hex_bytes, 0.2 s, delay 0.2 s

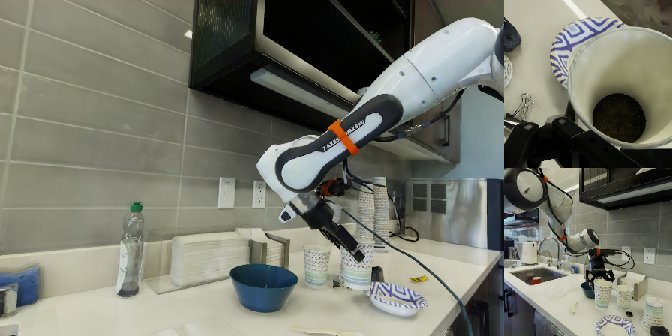R 272 153 648, 72 70 4, 8 -2 -100, 77. Camera 287, -1 -8 100, 100 -7 0

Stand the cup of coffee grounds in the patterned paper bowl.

91E7BB949800800800130
